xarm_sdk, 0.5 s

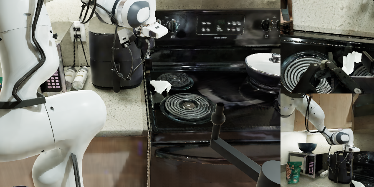R 555 -270 175, 2 -5 -100, 100 7 2, 59. Camera -500 -155 697, 86 -7 -51, -8 -100 0
arm.set_servo_cartesian([555.4, -269.6, 175.5, 178.8, 2.9, 93.8])
arm.set_gripper_position(566)

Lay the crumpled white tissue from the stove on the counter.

arm.set_servo_cartesian([595.1, -319.0, 170.0, 179.8, 0.7, 93.7])
arm.set_gripper_position(565)
